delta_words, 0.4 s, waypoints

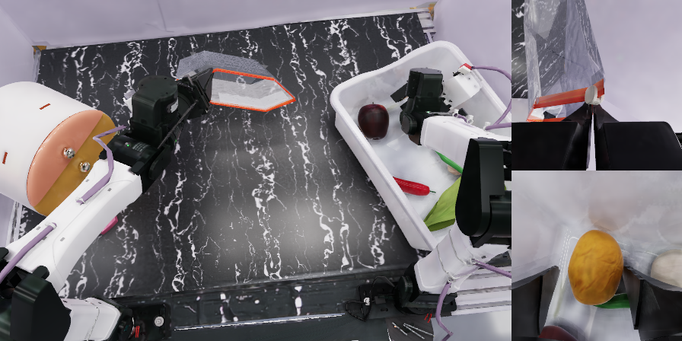R 406 787 459, 57 58 58, 60 18 -78, 84. L -107 585 419, 14 39 91, -32 -85 42, 1. Camera 825, -1 94 35, 100 1 0

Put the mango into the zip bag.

R right 4 down 13 near 5 tipnear 1 tipleft 1 open 1 L close 1
